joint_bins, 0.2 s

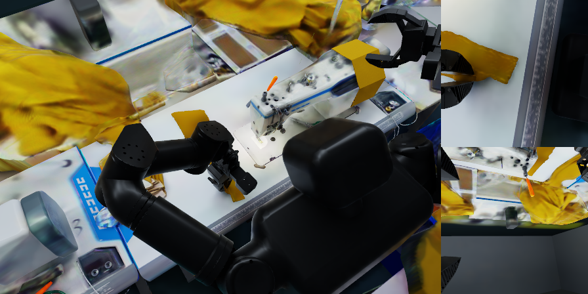R joints 122 -29 -124 -127 -33 -45 13, 313 -346 460, 81 49 -32, 33 6 94, 94. L joints 65 153 48 -121 4 4 -53, 328 63 19, 0 0 -100, -15 99 0, 9. Camera -87 334 1053, 45 -28 -85, -53 -85 0

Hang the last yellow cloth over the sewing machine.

128 128 128 128 128 128 128 255 115 120 135 124 139 121 119 0
